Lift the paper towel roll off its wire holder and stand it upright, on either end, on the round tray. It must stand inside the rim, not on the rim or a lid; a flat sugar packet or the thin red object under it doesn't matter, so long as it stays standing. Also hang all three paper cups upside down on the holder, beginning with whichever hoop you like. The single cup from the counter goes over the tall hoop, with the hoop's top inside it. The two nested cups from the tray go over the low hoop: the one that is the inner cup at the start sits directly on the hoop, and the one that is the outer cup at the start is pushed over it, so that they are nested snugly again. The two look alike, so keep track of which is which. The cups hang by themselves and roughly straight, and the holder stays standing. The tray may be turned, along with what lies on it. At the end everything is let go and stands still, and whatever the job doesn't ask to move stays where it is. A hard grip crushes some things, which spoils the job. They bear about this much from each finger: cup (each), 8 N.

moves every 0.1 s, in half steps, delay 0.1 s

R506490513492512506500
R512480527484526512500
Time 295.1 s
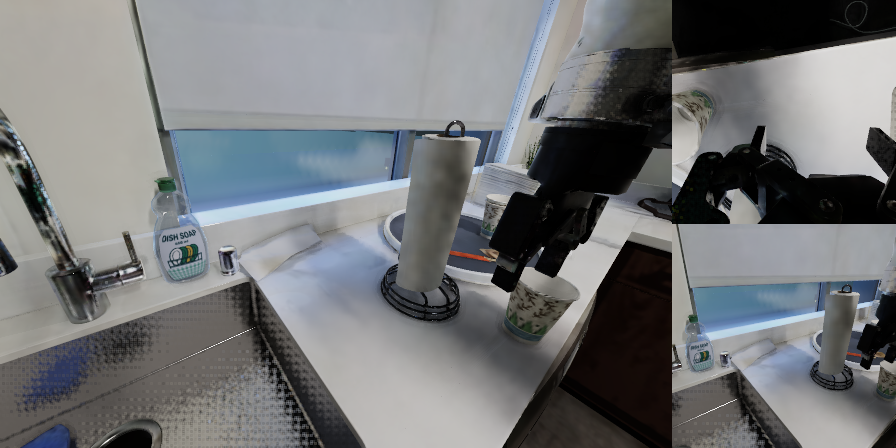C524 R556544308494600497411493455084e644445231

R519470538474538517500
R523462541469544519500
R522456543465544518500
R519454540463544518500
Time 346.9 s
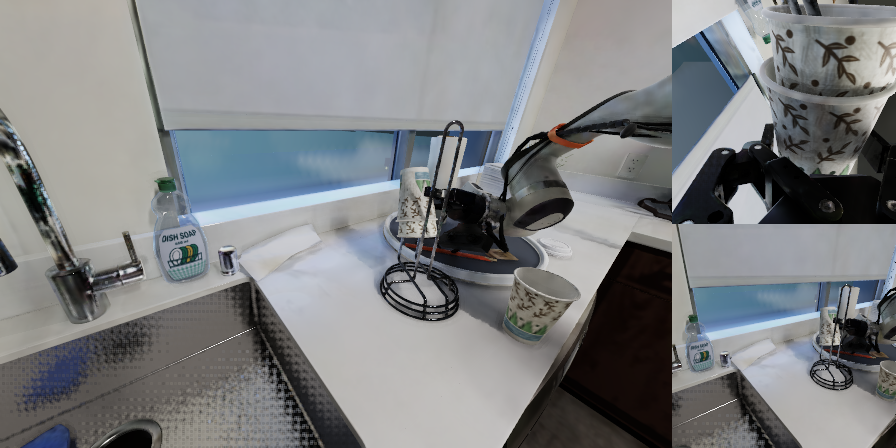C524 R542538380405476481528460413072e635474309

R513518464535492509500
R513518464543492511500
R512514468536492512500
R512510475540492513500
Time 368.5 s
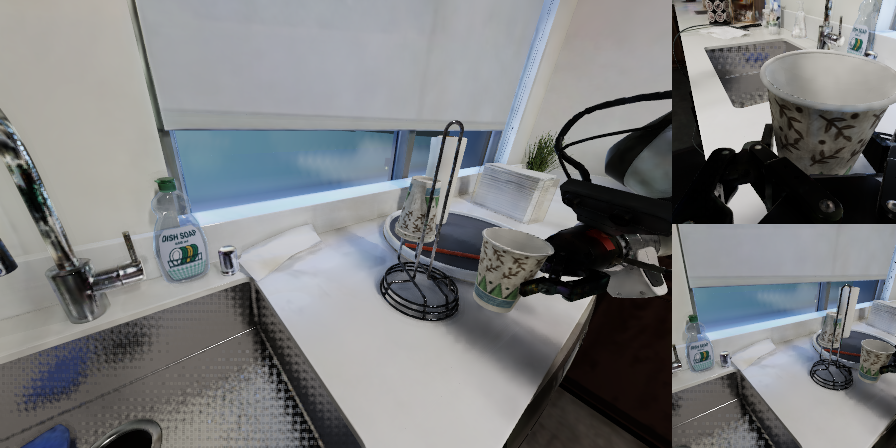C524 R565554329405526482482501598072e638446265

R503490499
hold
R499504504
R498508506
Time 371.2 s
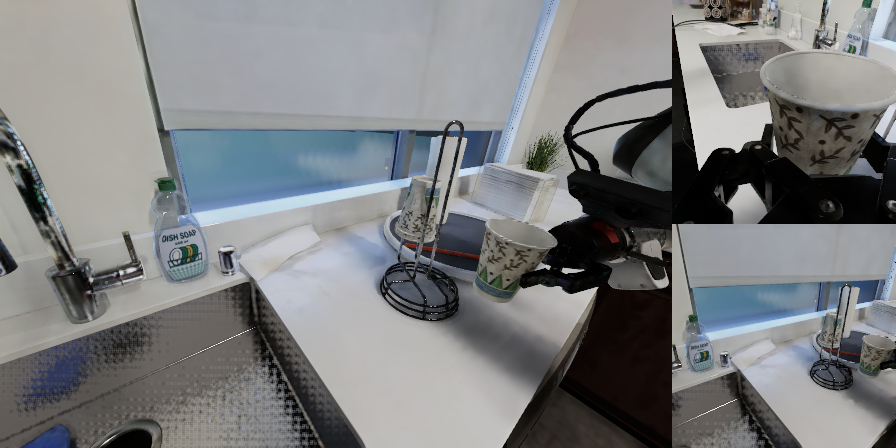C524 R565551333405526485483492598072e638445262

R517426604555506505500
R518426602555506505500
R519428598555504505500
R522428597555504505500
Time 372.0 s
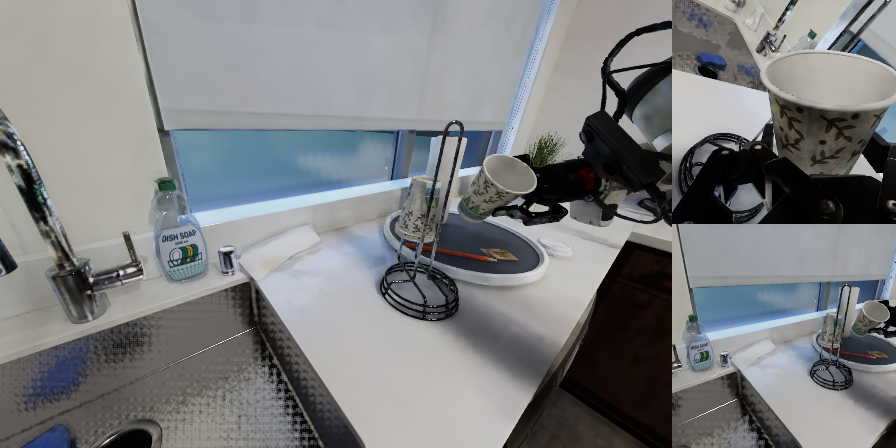C524 R569530362403523503488441580072e639445263

R491438594555504505500
R483436593555504505500
R471436591553504504500
R458434585553502504500
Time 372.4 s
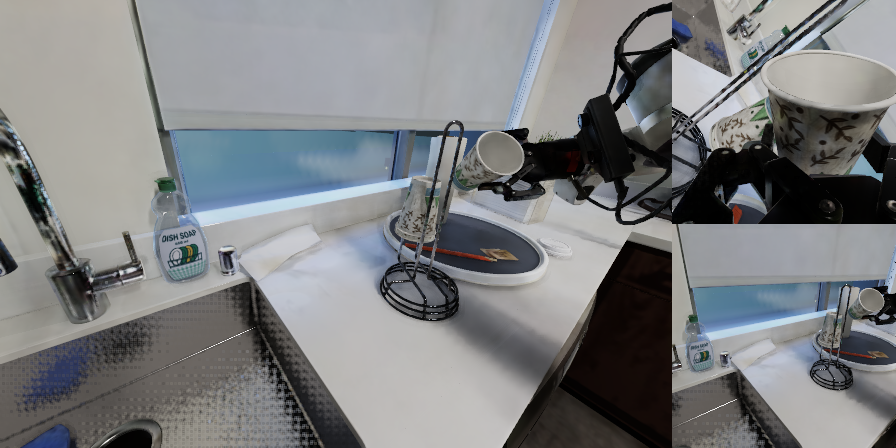C524 R568521375402518512493421560072e639446266

R450436578554502502500
R445436573556502503500
R444438564556504503500
R446440558556504503500
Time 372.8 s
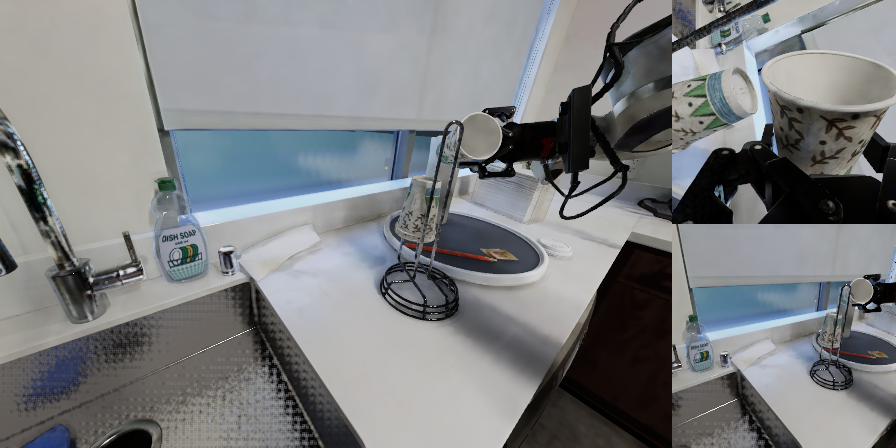C524 R561511386402512517495407537072e637447270

R446446546556504503500
R447448535556506503500
R449456515554506502500
R452462499554508502500
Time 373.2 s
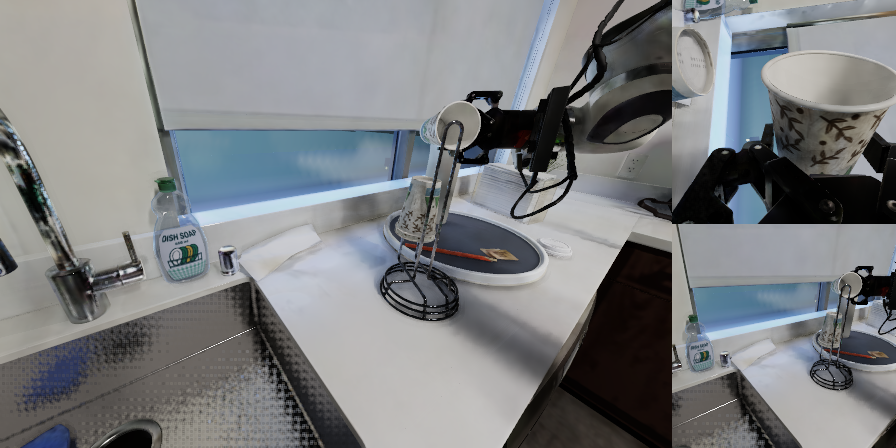C524 R552504392402504521498400509072e635448272

R461472479549508503500
R470480463545508504500
R484492451533506502500
R497496444523506501500
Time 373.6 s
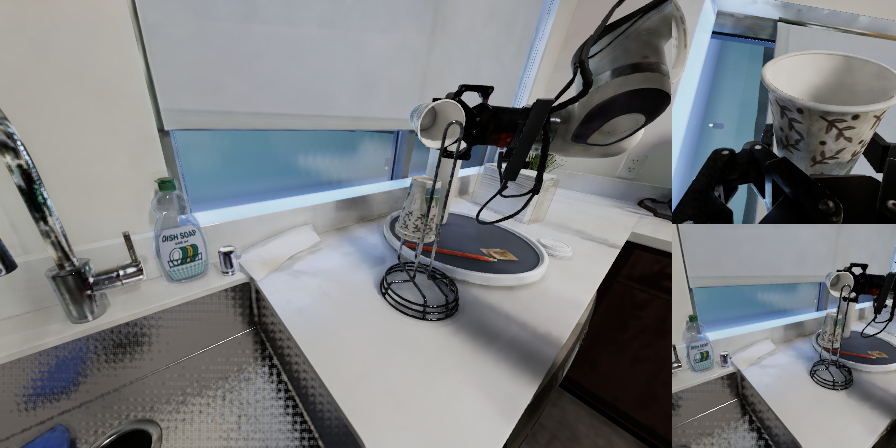C524 R545501391403496523500401485072e634448272

R506492441515504500500
R513484447510504501500
R514480450506502500500
R513478452
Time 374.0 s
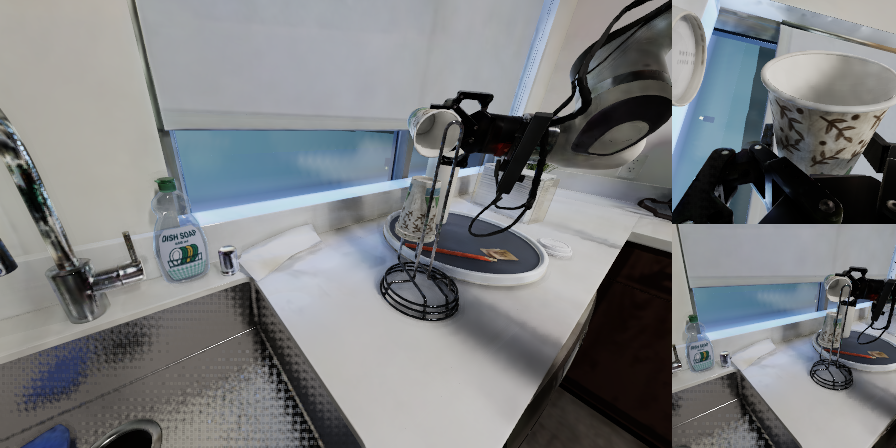C524 R543503387403495524500402479072e634447270

R511480453
R511482453
R510484455
R510484455
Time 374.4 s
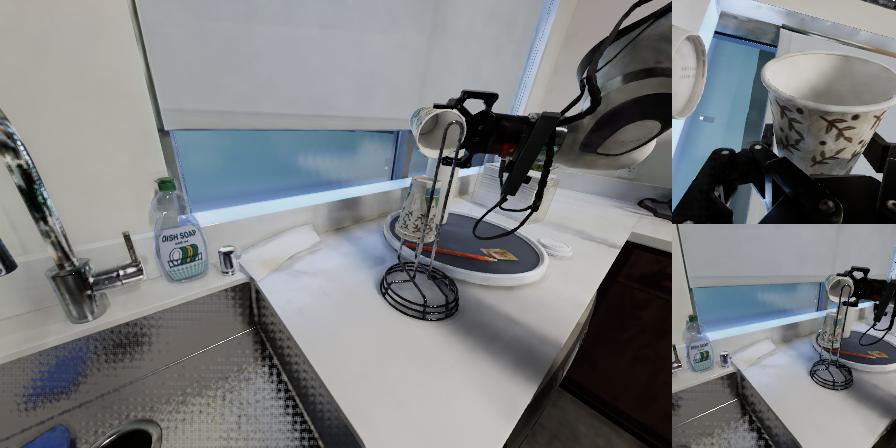C524 R544503384403495524499402478072e634447268

R510484461
R511482466
R510480470
R509478471
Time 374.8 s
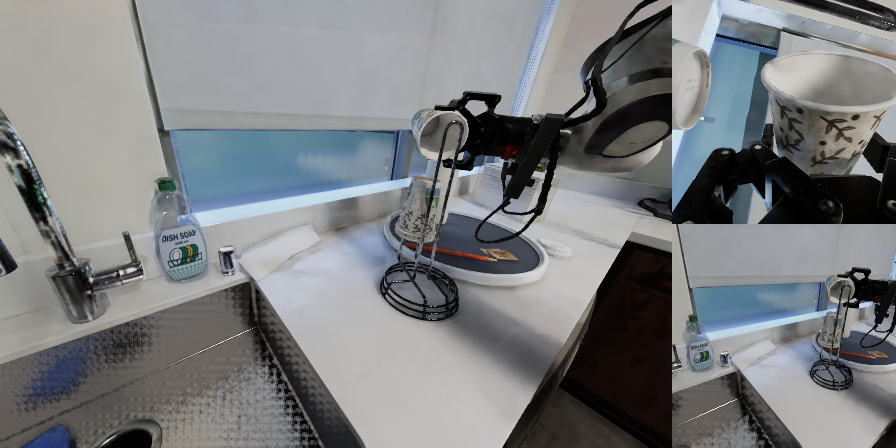C524 R544504382403495524499402478072e634446266

R508478473
R508478473
R510480476
R508484482
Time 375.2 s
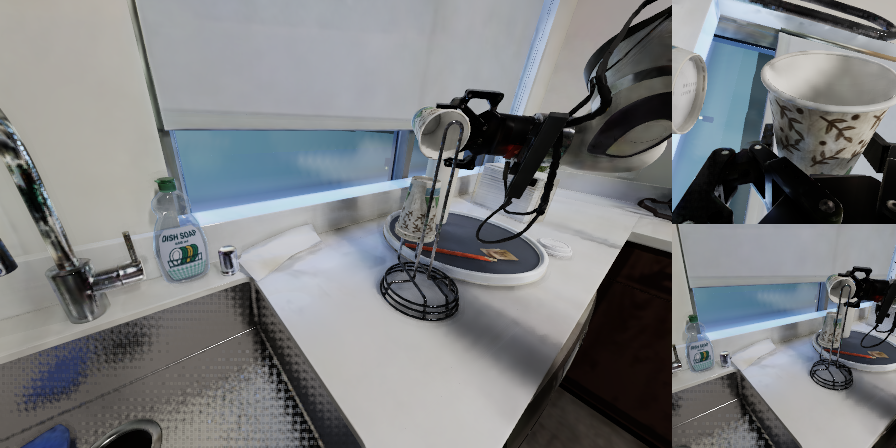C524 R544503380403495525500403478072e635446265

R507490490
R504498499
R503504505
R499506508
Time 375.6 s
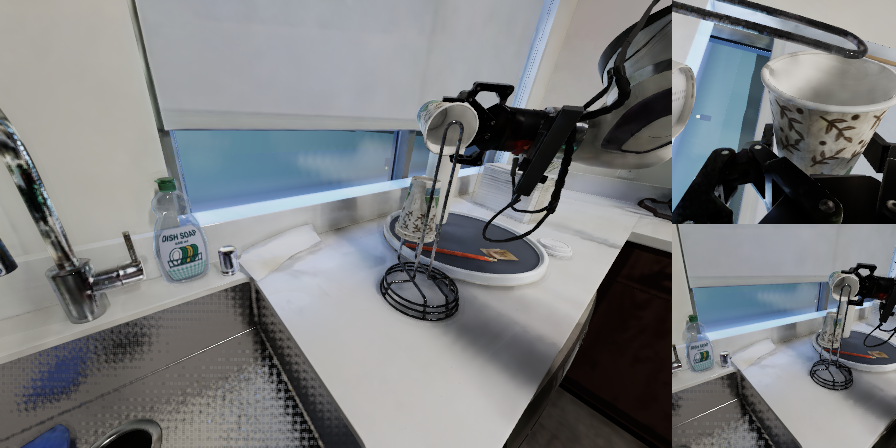C524 R545501377403494525500403476072e635445261

R497506510
R497504510
R496504507
R496504507
R496504507
R497504510
R497504510
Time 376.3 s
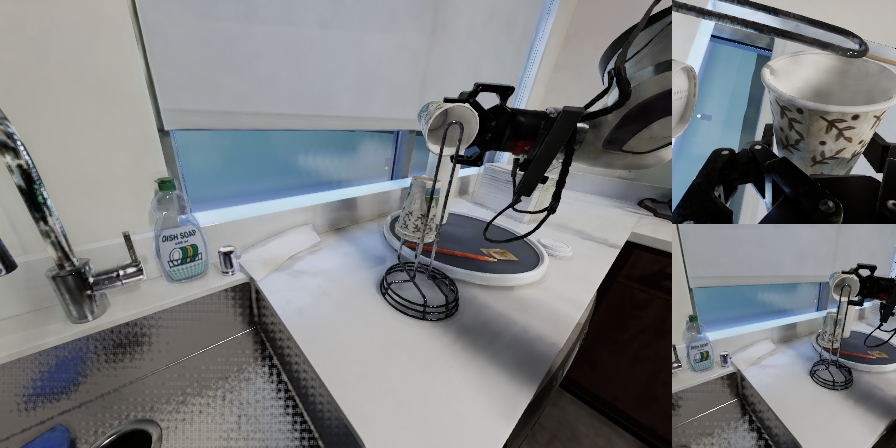C524 R545501377403494525500403477072e635445261

R498502508
R498500508
R498496506
R499496504
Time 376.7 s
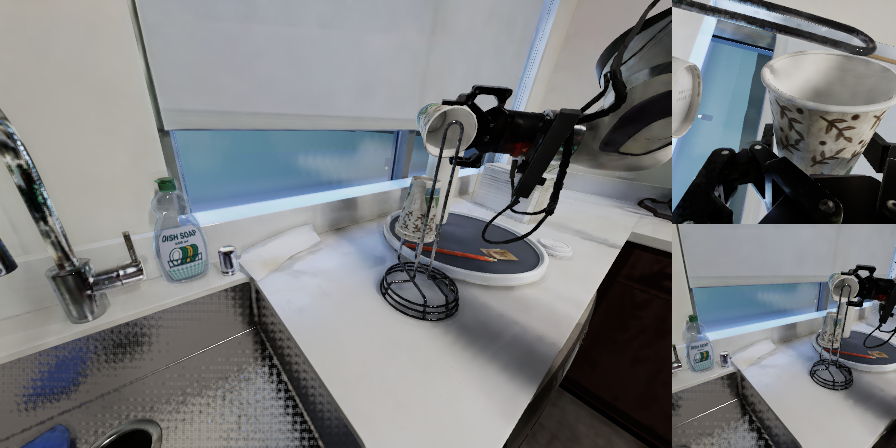C524 R545502378403495525499403477072e635445262

hold
hold
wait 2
R501494484516500501500
R501486469534500500500
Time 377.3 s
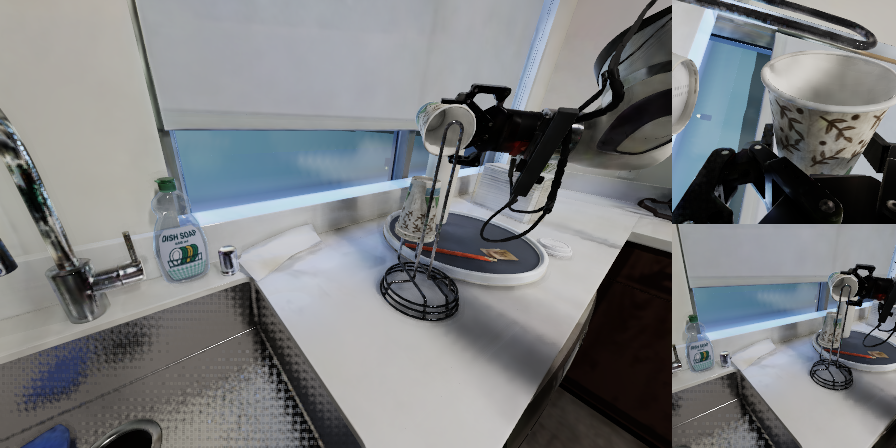C524 R545501378403494525500403476072e635445262

R503486459548500501500
R505488451552500500500
R508492448554502501500
R513492447554502501500
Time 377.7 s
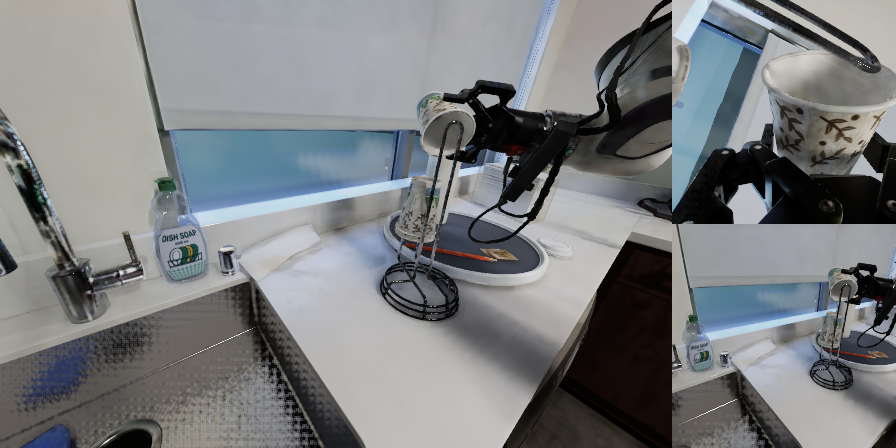C524 R543499375403488522501411454072e635445262

R513496445554502501500
R513500445554502501500
R513508445555504499500
R513514445554504501500
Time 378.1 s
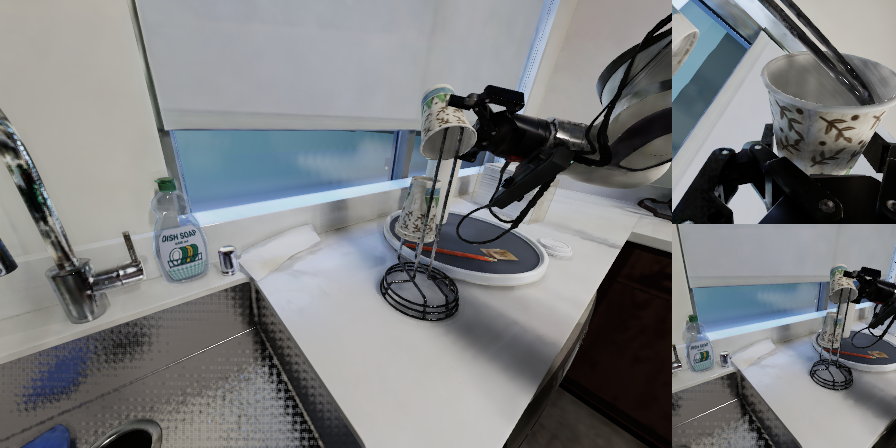C524 R543499370403482517501429430072e635445262

R513524447554504501500
R514530450551502499500
R512528462538502499500
R510530468530500499500
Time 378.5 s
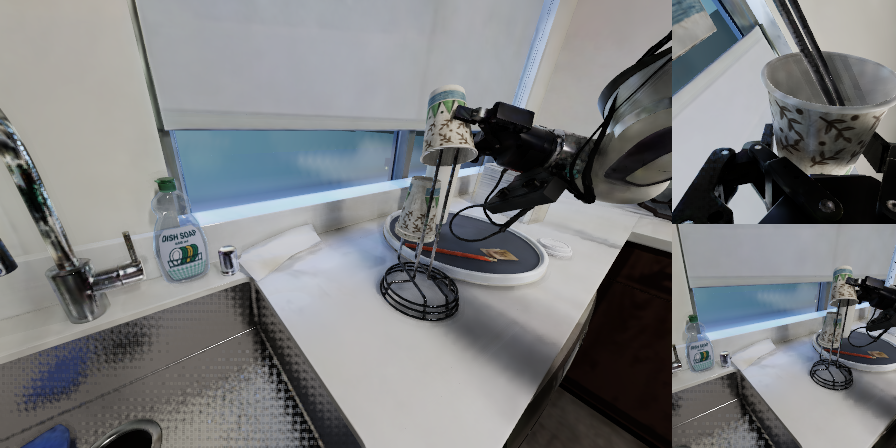C524 R544502364404477513500451413072e635445263

R509530471526498498500
R507530473524498497500
R507532473522496497500
R507530471518496497500
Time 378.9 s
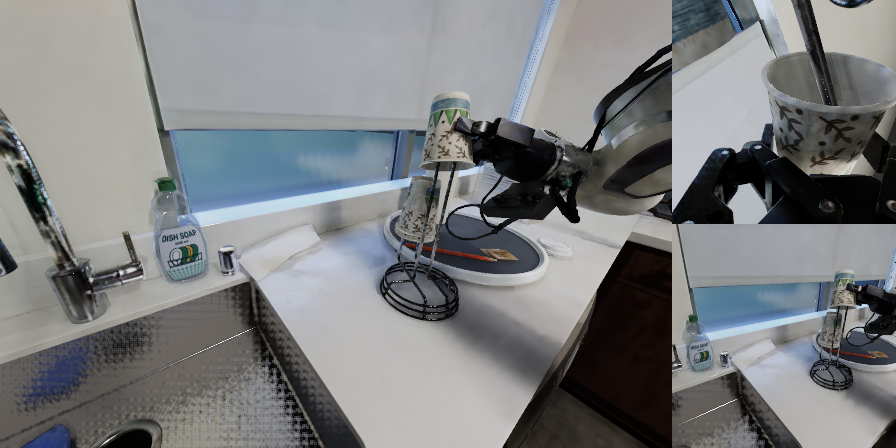C524 R544504362404475511499465407072e635446265

R508530469528494496500
R508530467542494494500
R509524471550494495500
R509516478554494494500
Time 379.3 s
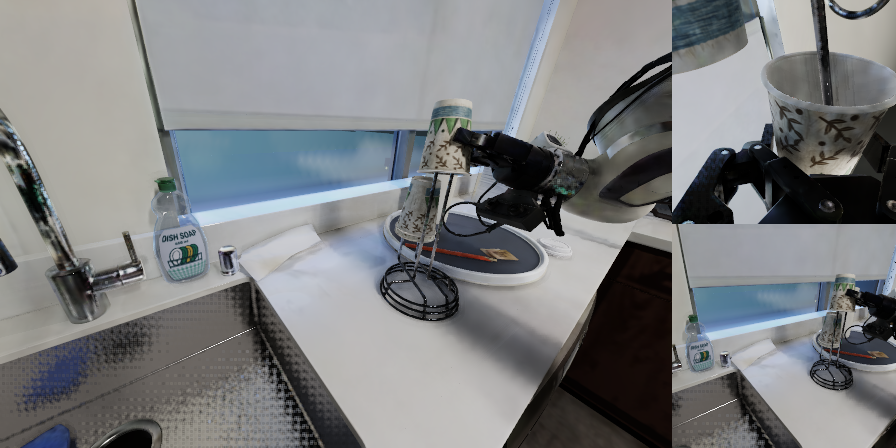C524 R544506360404473508498480402072e635447268

R507512485538494493500
R504510489521492494500
R502510488508492494500
R501510484504492493500
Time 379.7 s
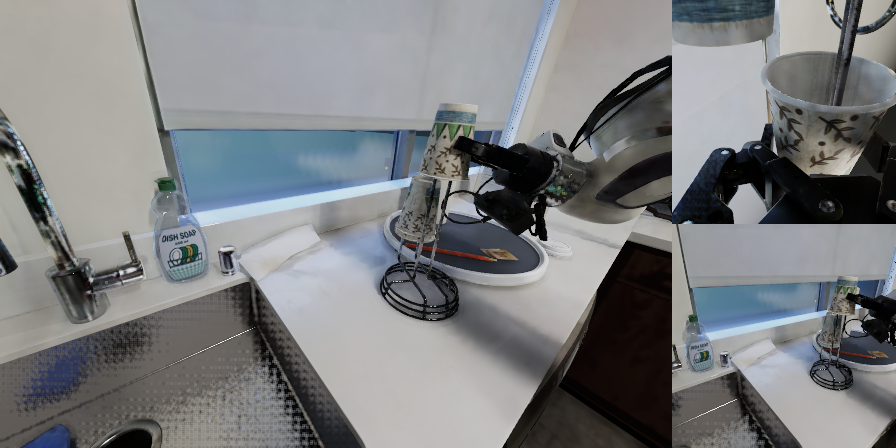C524 R545507360404472504496498400072e635447270

R501512484504492493500
R504512482502492492500
R502508486502494494500
R502504492
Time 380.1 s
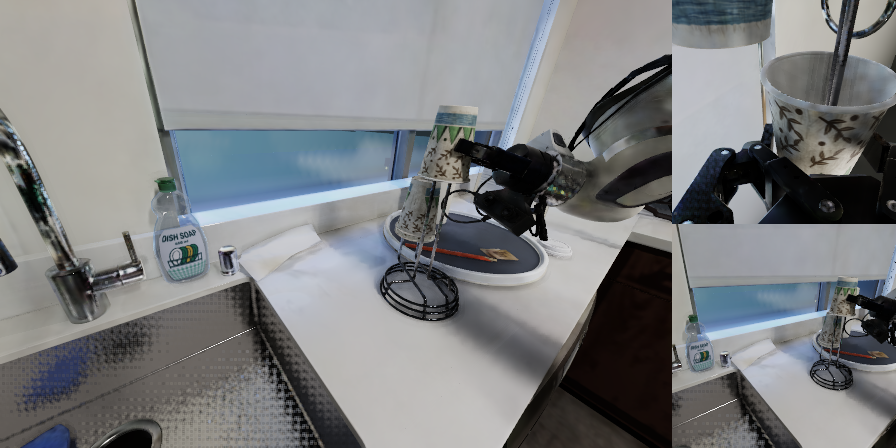C524 R545508359404473502498500400072e635447270

R500502494
R499500496
R497498497
hold
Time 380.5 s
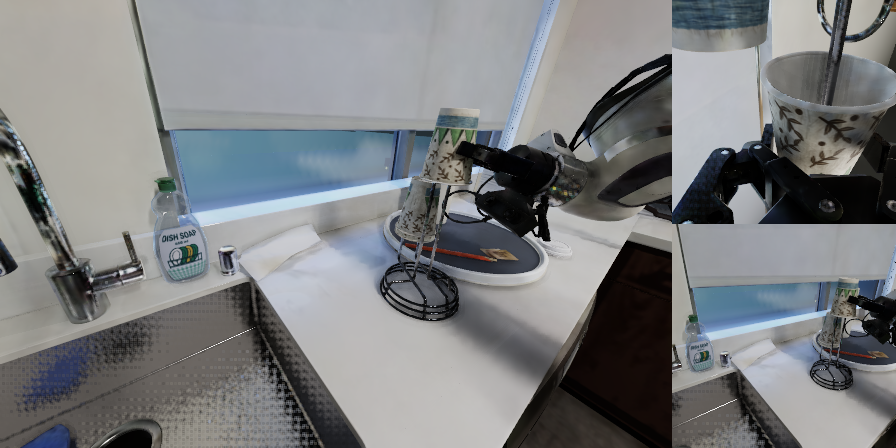C524 R545508358403475500500501400072e635447270

hold
hold
hold
hold
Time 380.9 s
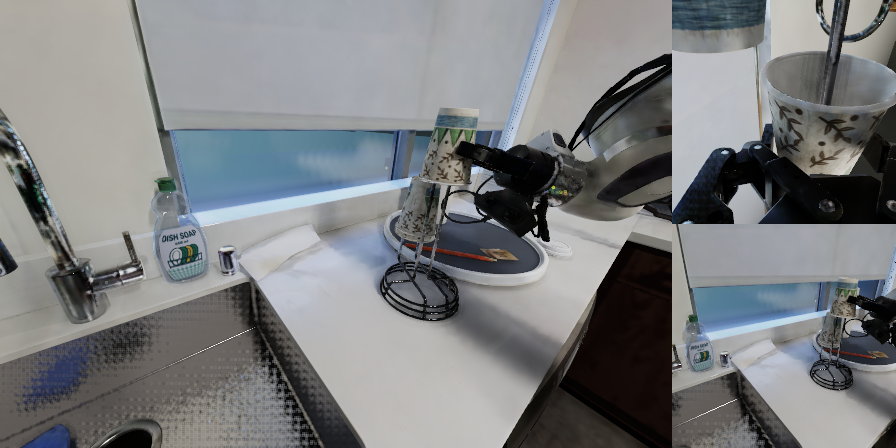C524 R545508358403475500500501400072e635447270

hold
R502498501497500501512
R500498500497500501512
R500498500497500501512
hold
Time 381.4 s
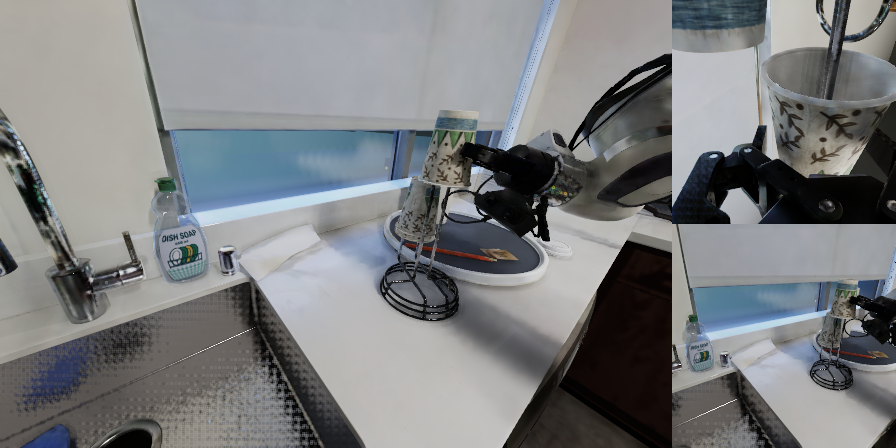C524 R545508358403475500500501400083e635447270

hold
hold
hold
hold
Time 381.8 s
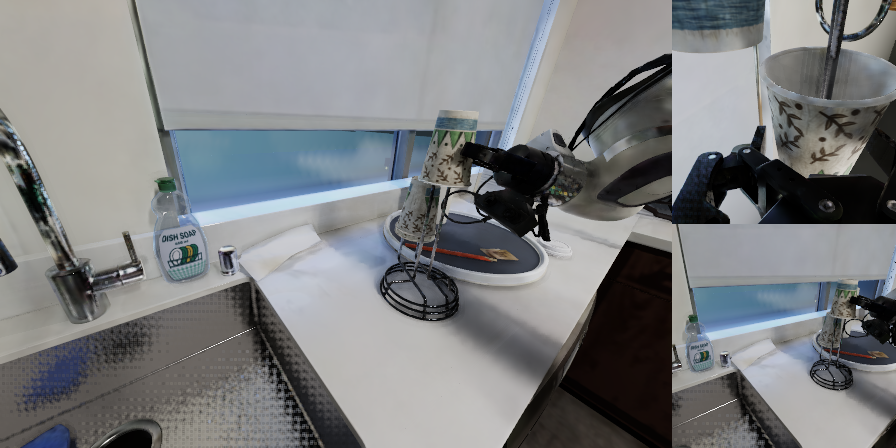C524 R545508358403474500500500400084e635447270

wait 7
R531500501
R561500500
R584500500
R580506494
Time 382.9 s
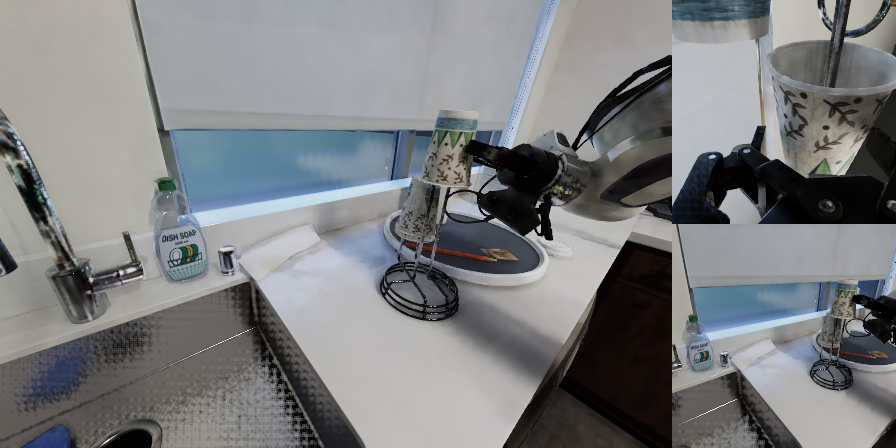C524 R548507359404473501499500400084e636447271

R575506488
R562506482502496494500
R553504479502496494500
R547504479502496494500
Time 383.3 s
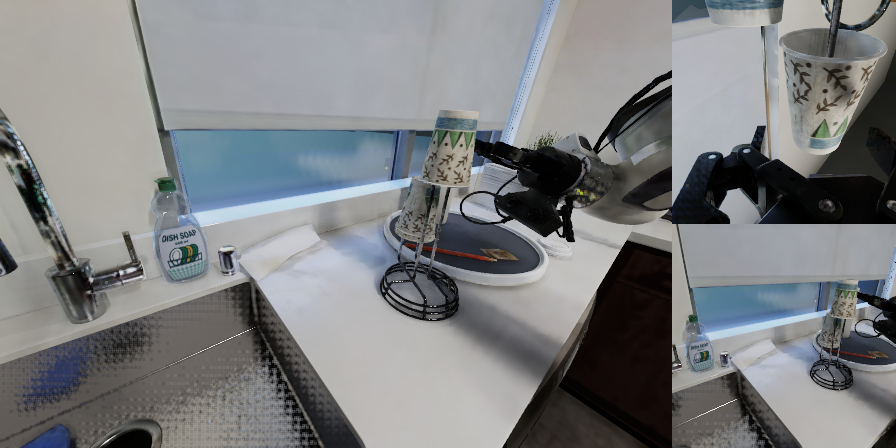C524 R559508360404472502498499400084e638447271

R540504479502496494500
R534504477502496494500
R531502476502496494500
R528502477502496494500
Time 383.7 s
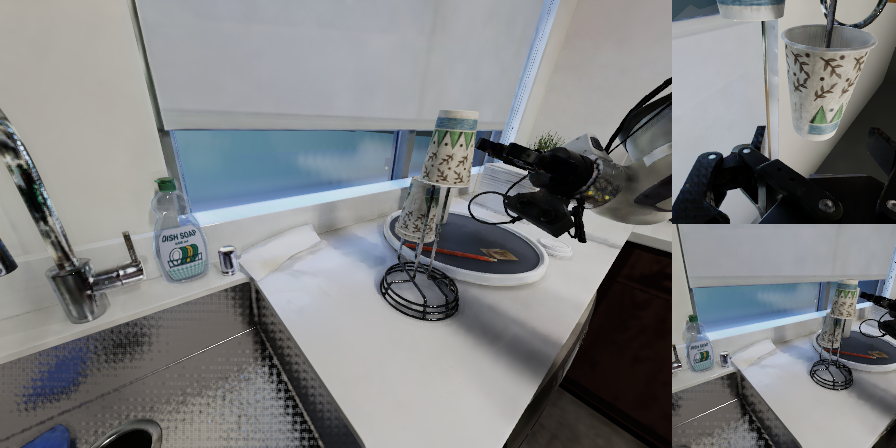C524 R564508361404472502498500400084e639447271

R528502477500496494500
R528502477500496494500
R524502478500496494500
R518502476502496494500
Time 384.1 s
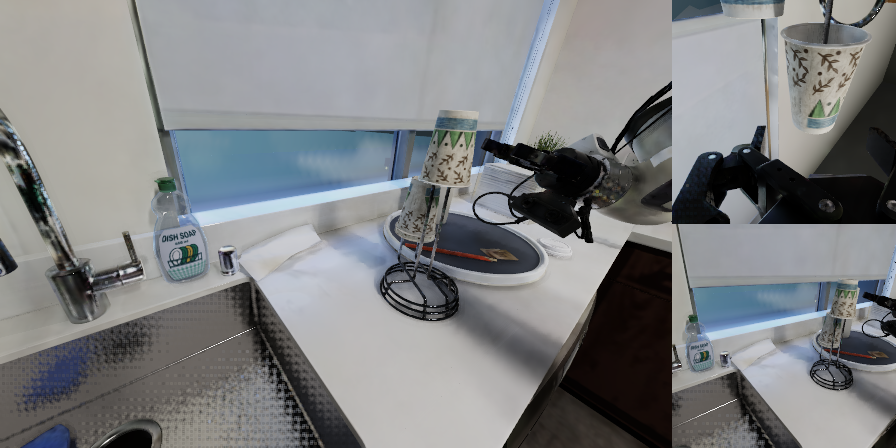C524 R567508361404472501499500400084e640447271

R512502476502496494500
R509502478502496494500
R507502477502496494500
R507502477502498494500
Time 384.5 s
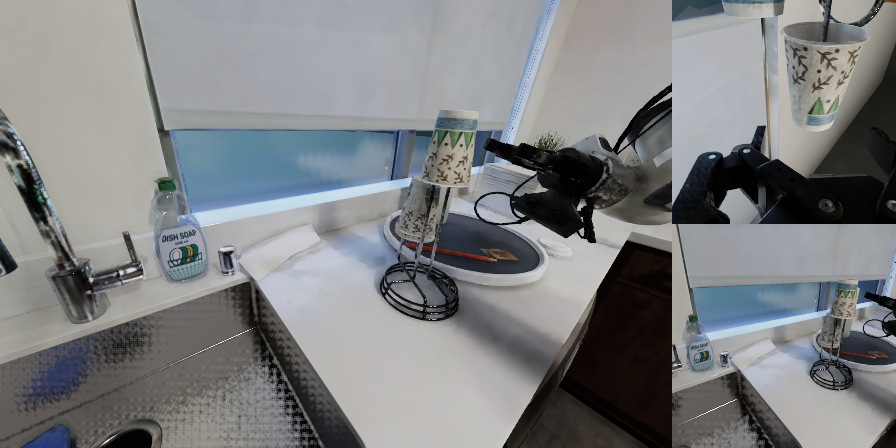C524 R568508360404472501499500400084e640447271

R508500482
R507498485
R503500490
hold
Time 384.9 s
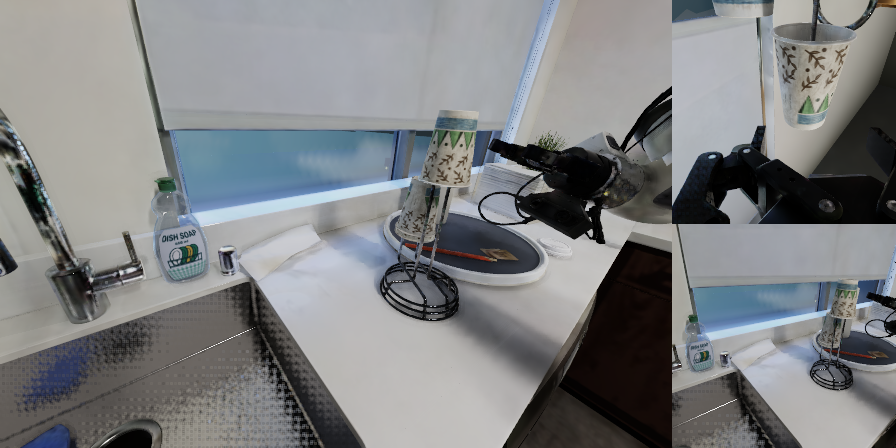C524 R569508358403474500500500400084e640447269

R497504501
R496506505
R496506507
R496504507
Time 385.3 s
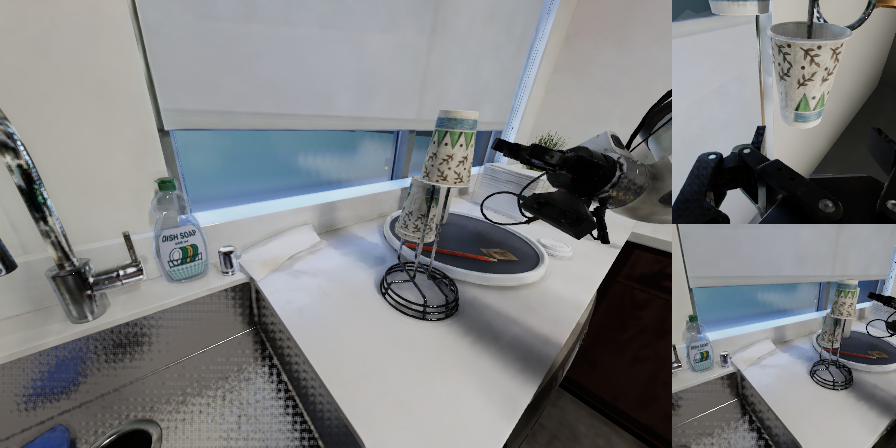C524 R569508357403474500500500400084e640446268

R496504505
R496502505
R496502505
R498500506
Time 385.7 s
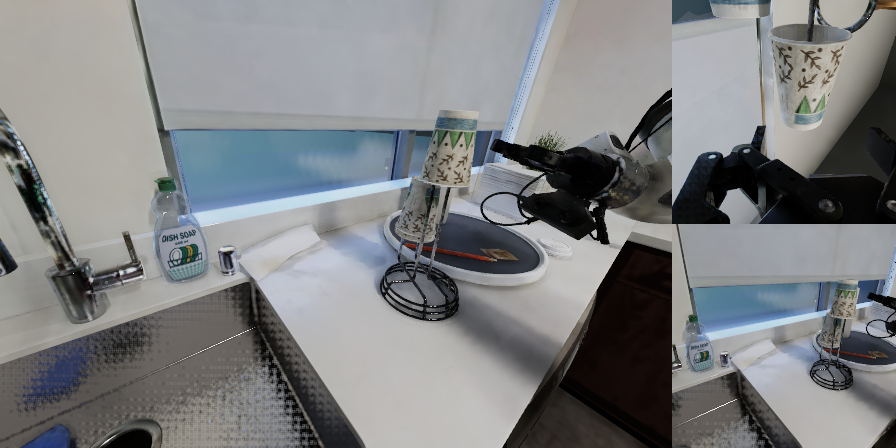C524 R569508357403475500500500400084e640446268

R498500506
R500500506
R500500506
R500500506
R500500506
R499500504
R499502504
R499502504
R499502504
R499502504
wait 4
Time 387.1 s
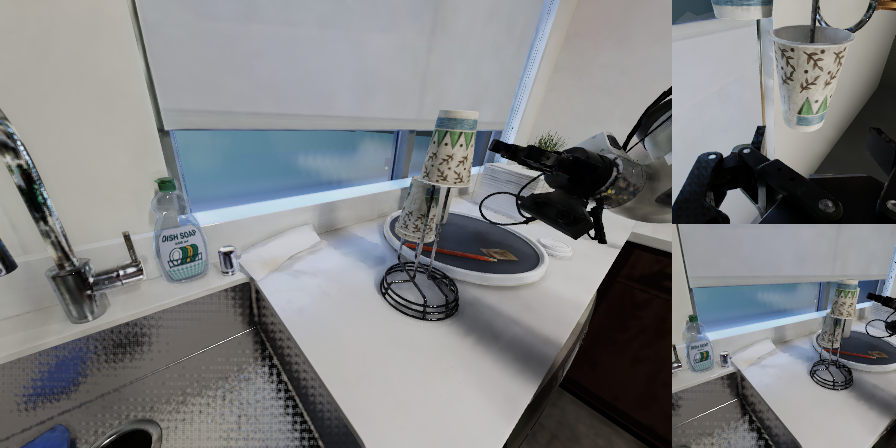C524 R569508358403475500500500400084e640446268

hold
hold
hold
hold
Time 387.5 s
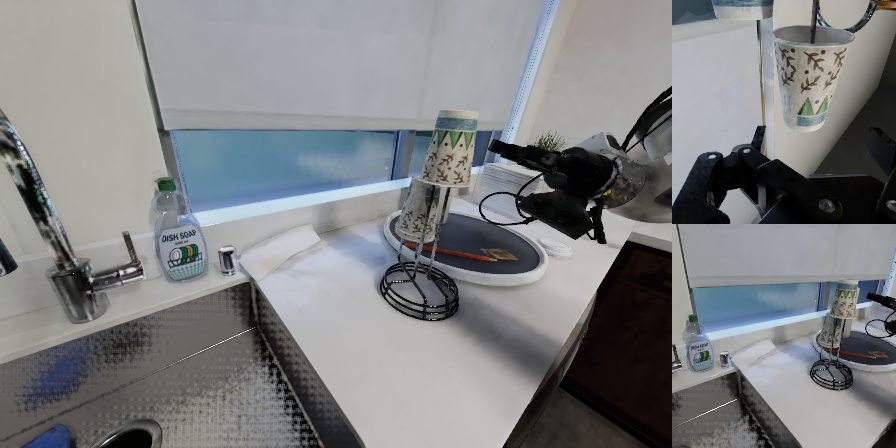C524 R569508358403475500500500400084e640447268

hold
hold
hold
hold
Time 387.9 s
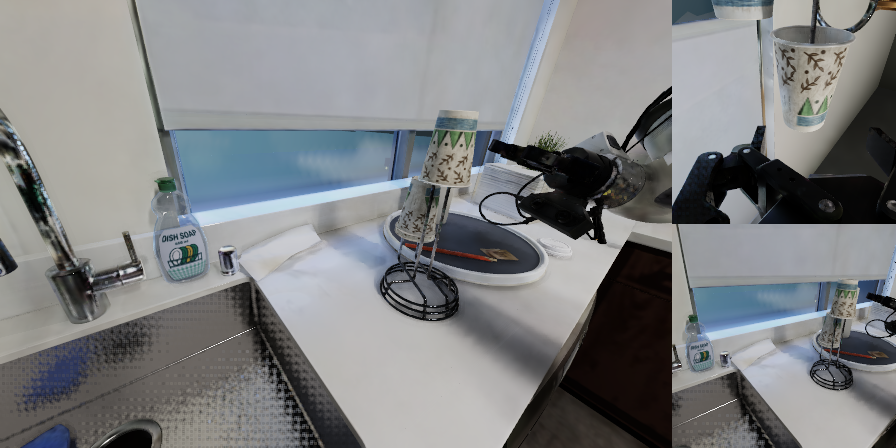C524 R569508358403475500500500400084e640447268

done
